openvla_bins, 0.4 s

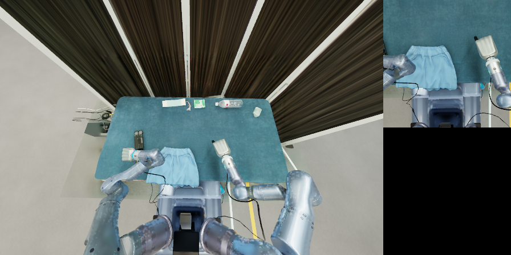R 174 147 756, -14 34 93, -37 -89 27, 82, tips -21 78 134, -31 148 140, -33 76 90, -45 76 72, -61 78 61. L -383 151 771, 4 -12 99, -100 -1 4, 83, tips -3 77 134, 10 149 140, 18 76 89, 32 78 74, 50 79 67. Camera 858, 0 -36 -93

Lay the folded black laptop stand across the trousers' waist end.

146 125 125 127 129 139 251 128 126 129 128 130 128 128 128 128 128 128 128 128 128 128 119 122 143 135 113 90 237 128 128 128 128 128 128 128 128 128 128 128 128 128 128 128
